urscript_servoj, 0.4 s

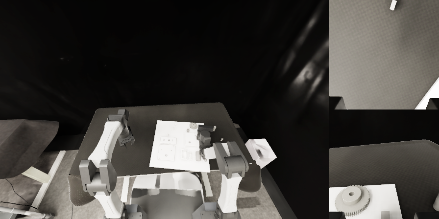R joints 5 117 48 53 16 4, 502 -250 25, 94 -19 -26, -20 -98 0, 23. L joints -1 104 97 -73 -5 -26, 340 242 145, 18 9 -98, 43 -90 0, 32. Camera -58 20 865, 70 0 -72, -2 -100 -2
servoj([0.0885, 2.0445, 0.8338, 0.9326, 0.2812, 0.0782]) # right
rq_move(174) # right
servoj([-0.0175, 1.8169, 1.7010, -1.2715, -0.0908, -0.4480]) # left
rq_move(145) # left

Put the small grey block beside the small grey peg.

servoj([0.0878, 2.0445, 0.8377, 0.9272, 0.2791, 0.0775]) # right
rq_move(219) # right
rq_move(146) # left
